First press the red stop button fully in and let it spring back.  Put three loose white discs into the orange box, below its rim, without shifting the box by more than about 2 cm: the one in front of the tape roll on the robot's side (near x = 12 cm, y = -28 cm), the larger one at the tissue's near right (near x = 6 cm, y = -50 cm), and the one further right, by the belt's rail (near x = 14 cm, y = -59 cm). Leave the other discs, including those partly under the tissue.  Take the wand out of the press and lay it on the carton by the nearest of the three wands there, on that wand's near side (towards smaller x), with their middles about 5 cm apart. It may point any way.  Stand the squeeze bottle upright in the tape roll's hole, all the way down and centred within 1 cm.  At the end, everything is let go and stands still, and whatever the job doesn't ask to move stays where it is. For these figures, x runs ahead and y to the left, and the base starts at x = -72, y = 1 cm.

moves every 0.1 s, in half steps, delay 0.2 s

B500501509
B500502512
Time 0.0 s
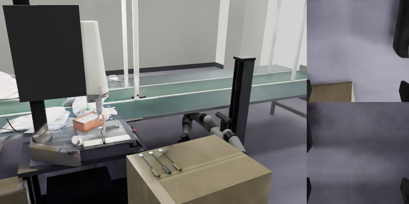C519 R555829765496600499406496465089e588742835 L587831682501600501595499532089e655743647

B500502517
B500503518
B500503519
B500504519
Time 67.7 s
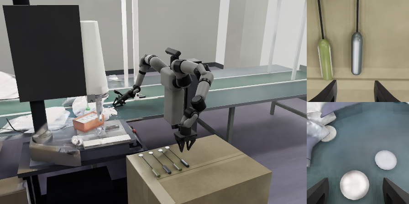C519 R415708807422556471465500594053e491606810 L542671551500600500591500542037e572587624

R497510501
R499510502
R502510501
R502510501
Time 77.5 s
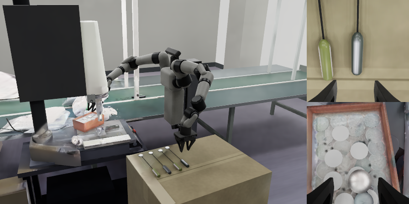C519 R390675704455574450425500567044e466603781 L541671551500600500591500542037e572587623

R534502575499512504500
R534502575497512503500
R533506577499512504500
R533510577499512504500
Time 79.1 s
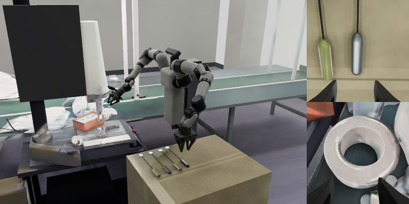C519 R416684758434562457444498583044e497592809 L541671551500600500591500542037e572587624

R531524572499510504500
R526526578499510504500
R523528579497510501500
R520526578497510501500
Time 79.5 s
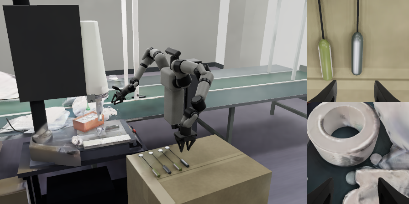C519 R421688770430558459449499586044e501592810 L541671551500600500591500542037e572587624

R516526577497510501500
R509528578497512501500
R504528579497512501500
R495528575497510501506
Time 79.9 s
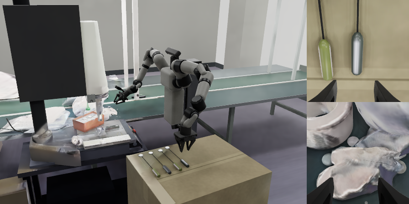C519 R422692784425555462454499589044e501593811 L541671551500600500591500542037e572587624

R486526572497508501506
R480524565497508501500
R474522558497506503500
R472528558497506501500
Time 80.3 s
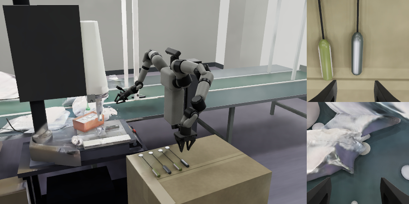C519 R420696800422553466460499591049e498597811 L541671551500600500591500542037e572587624

R473526554497506501500
R483518532
R487524518498504499505
R484526513498504499505
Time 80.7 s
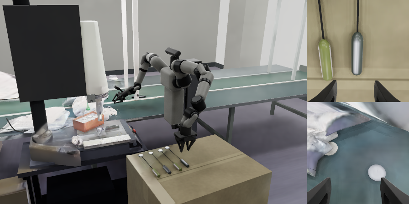C519 R414700810420551468462499593049e494603811 L541671551500600500591500542037e572587624

R483526511497504501500
R488522508
R490520509
R491514507498504499500
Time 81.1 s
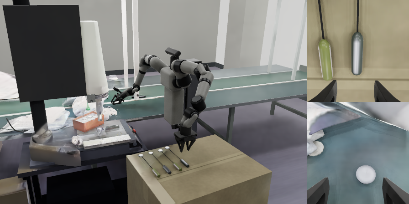C519 R411704813419550469464499593053e491607810 L541671551500600500591500542037e572587624

R493512506
R495512507
R495512509
R493512508498502499500
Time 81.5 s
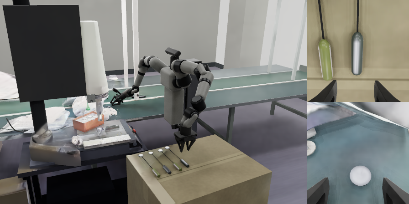C519 R409706813419550470465500594053e489610809 L541671551500600500591500542037e572587624

R496512505
R502508501
R502504501
hold
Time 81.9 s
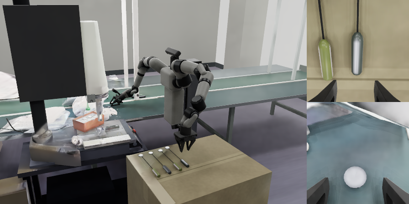C519 R408707814419550470465500594053e488612809 L541671551500600500591500542037e572587624

R501502503
hold
hold
hold
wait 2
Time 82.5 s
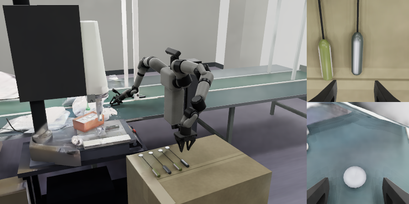C519 R408707815418550470466501594053e488612809 L541671551500600500591500542037e572587624

hold
R496500499
R493502497
R489502494
R493502495
R493504497
R489502500
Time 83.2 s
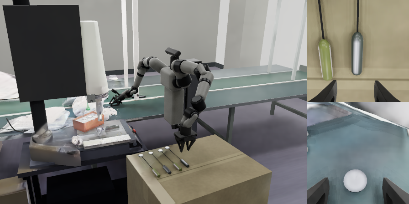C519 R406708813419549469465501594053e487613809 L541671551500600500591500542037e572587624

R488502498
R493502497
R494504498
R496506500
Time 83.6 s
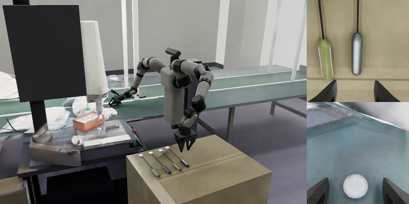C519 R405709813419549469465501594053e487614808 L541671551500600500591500542037e572587624

R497508501
R499508502
R499506502
R497506501
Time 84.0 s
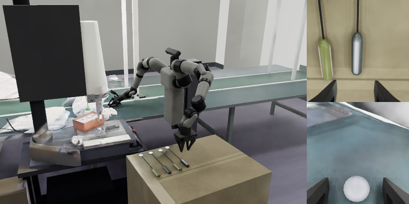C519 R404710813419549469465501594053e486615808 L541671551500600500591500542037e572587624

R500508500
R500500500
R500500500
hold
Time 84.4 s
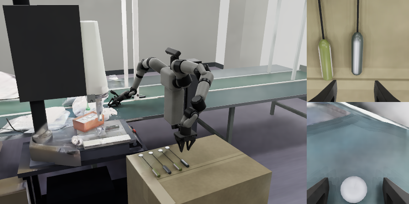C519 R404710813418549470465500594053e486616808 L541671551500600500591500542037e572587624

hold
R500502500500500500467
R500506500500500500467
R503506499500500500480
R503506503
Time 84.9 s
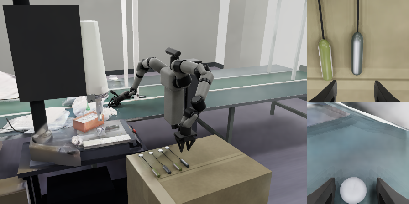C519 R403710813418548469465500594024e486616808 L541671551500600500591500542037e572587624

R504504501
R504504501
R504506501501502498506
R502504501
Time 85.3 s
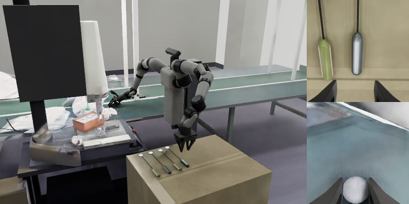C519 R403710813418548469465500594025e486615808 L541671551500600500591500542037e572587624

R502504501
R502504501
R518488503501498498500
R534470506
R550448491501496498500
R552430477504496500500
R545418449503496503500
R542414435503494503500
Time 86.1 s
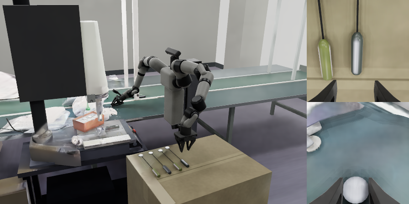C519 R413705809421551466462502593025e491607810 L542671551500600500591500542037e572587624

R547420428504494501500
R545418432503496503500
R532430439503496503500
R519444445503496503500
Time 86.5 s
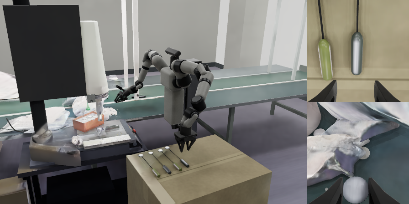C519 R423691793423551462457502590025e502594811 L542671551500600500591500542037e572587624

R514452447503496503500
R513468466
R505472464502498501500
R501474453504496500500
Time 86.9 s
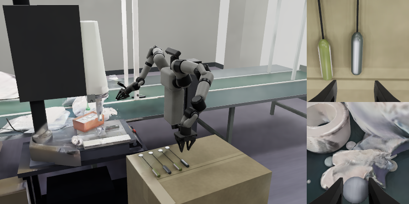C519 R426682781424551459454502589025e509588812 L542671551500600500591500542037e572587624

R497466430501492503500
R496474456
R487478456501496503500
R480480441504494501500
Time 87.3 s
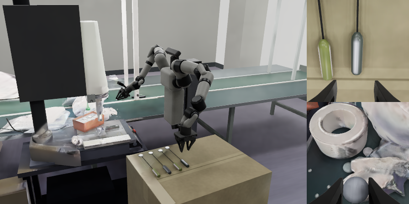C519 R427679772426553458451502587025e511587812 L542671551500600500591500542037e572587624

R475474420501490503500
R482480446501492503500
R478488455502494501500
R471492446502494501500
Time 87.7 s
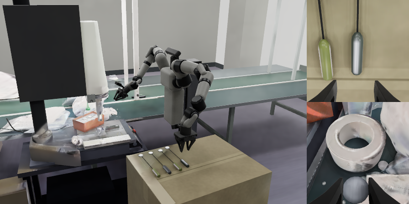C519 R424677761429553454446501584025e507588811 L542671551500600500591500542037e572587624

R461486428499492502500
R475490452
R473494458502496501500
R464496454504496501500
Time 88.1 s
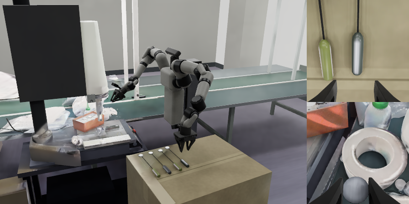C519 R420676750432554451442502582025e501590810 L541671551500600500591500542037e572587623

R454492435501494503500
R473496453
R475498459502496501500
R466498453503494499500
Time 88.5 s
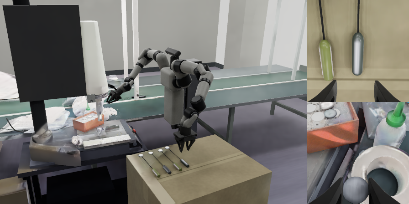C519 R413675738434554447438501579025e492594807 L541671551500600500591500542037e572587623

R455496438502494501500
R473496453
R478504457503496499500
R466502453503494499500
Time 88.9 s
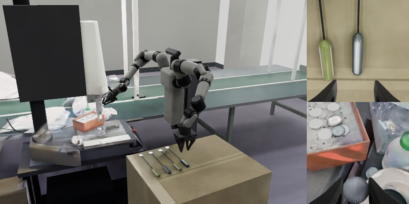C519 R406675728437554445435501576025e485597803 L541671551500600500591500542037e572587623

R456498441500494500500
R475496452
R479502454501494498500
R468502449503494499500
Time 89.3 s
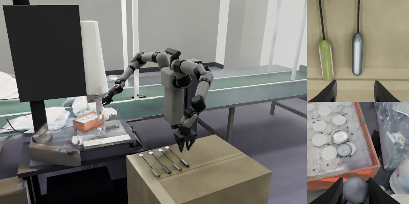C519 R400675719439555443432500574025e478601797 L541671551500600500591500542037e572587623

R456498436500492500500
R477496448498492499500
R479502454501494498500
R467504451501494498500
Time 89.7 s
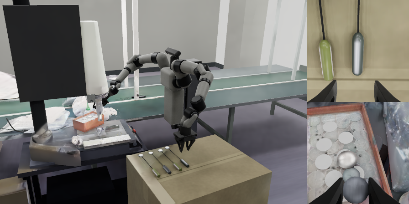C519 R393675709441556441429500571025e471605791 L541671551500600500591500542037e572587623

R460498442500494500500
R476496450500494500500
R484512464500494500500
R485520477502494501500
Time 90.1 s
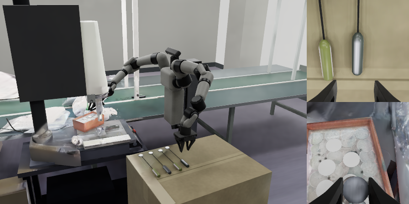C519 R387676701444557440427501569025e466608784 L541671551500600500591500542037e572587623

R486522482
R490516481500496500500
R491510484
R493508489
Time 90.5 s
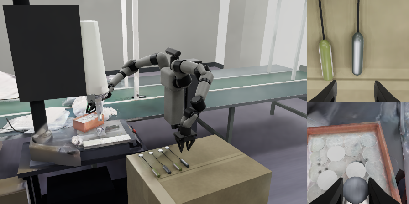C519 R384680697446558439425501567025e464612780 L541671551500600500591500542037e572587623

R493506491502498501500
R493504491
R493504491502496501500
R495506492
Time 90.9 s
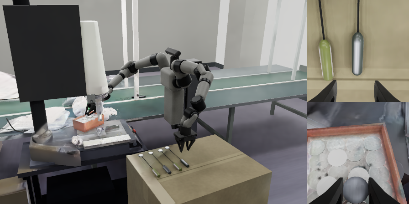C519 R383682695447558438425502566025e463613777 L541671551500600500591500542037e572587623

R494504493
R497500497
hold
hold
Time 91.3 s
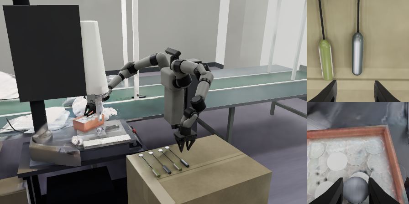C519 R382683693448558438424502565025e462614776 L541671551500600500591500542037e572587623

R497498501
hold
hold
hold
hold
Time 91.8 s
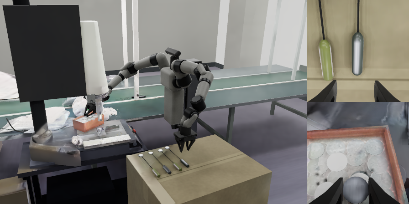C519 R382683693448558438424501565025e462614776 L541671551500600500591500542037e572587623

R499498502500500500515
R500498500500500500515
R500498500500500500510
hold
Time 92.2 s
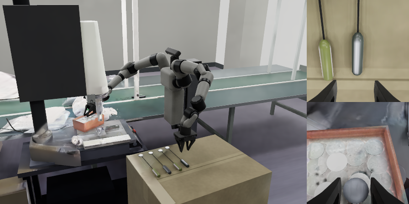C519 R382683693448558438424501565037e462614776 L541671551500600500591500542037e572587623

hold
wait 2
R500472511503502497500
R500446522507504492500
R502428550511506487500
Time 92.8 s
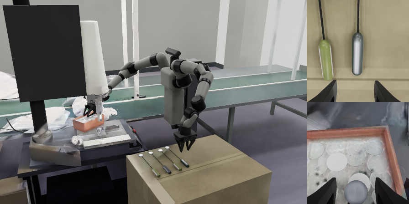C519 R383684694449560439424501565038e463612777 L541671551500600500591500542037e572587623

R500420575513510488500
R513430590516510487500
R525436586516510485500
R529446575516508485500
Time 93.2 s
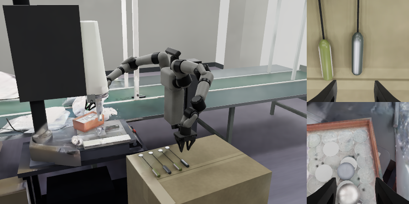C519 R384671706453571448428503569038e466603781 L541671551500600500591500542037e572587623

R524454567513508488500
R522462555511506489500
R507478560513506488500
R495488564514506486500
